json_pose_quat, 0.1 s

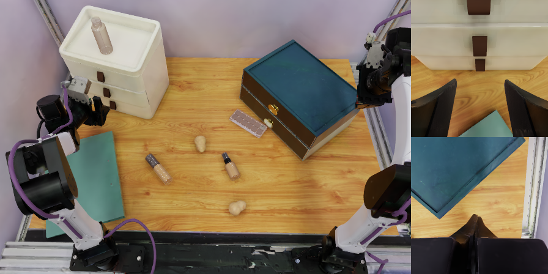R 363 -370 267, 48 -3 -88, -6 -100 0, 0. L 449 388 127, 91 -29 -31, -30 -95 0, 60. Camera -155 30 960, 51 1 -86, 2 -100 0
{"right": {"position": [0.363, -0.370, 0.267], "rotation": [0.006, 0.969, -0.032, 0.246], "gripper": 0.000}, "left": {"position": [0.449, 0.388, 0.127], "rotation": [0.089, 0.800, -0.123, 0.580], "gripper": 0.060}}

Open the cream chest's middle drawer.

{"right": {"rotation": [0.006, 0.969, -0.032, 0.245]}, "left": {"position": [0.450, 0.387, 0.125], "rotation": [0.090, 0.801, -0.121, 0.579]}}
